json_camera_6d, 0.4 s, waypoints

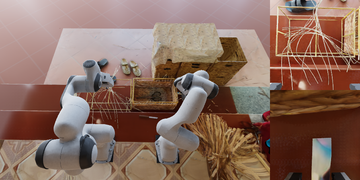R 478 38 1528, -19 44 88, 13 -87 47, 35. L -246 -16 1071, 2 46 89, 100 -1 -2, 78. Camera 1385, -1 -47 -88
{"right": {"position": [0.478, 0.038, 1.528], "rotation": [-0.974, -0.199, -0.108, 0.127, -0.875, 0.468], "gripper": 0.035}, "left": {"position": [-0.246, -0.016, 1.071], "rotation": [0.004, -0.888, 0.459, 1.000, -0.007, -0.023], "gripper": 0.078}}

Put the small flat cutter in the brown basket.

{"right": {"position": [0.478, 0.038, 1.528], "rotation": [-0.974, -0.197, -0.107, 0.126, -0.875, 0.468], "gripper": 0.030}, "left": {"position": [-0.246, -0.016, 1.071], "rotation": [0.004, -0.888, 0.459, 1.000, -0.007, -0.023], "gripper": 0.078}}
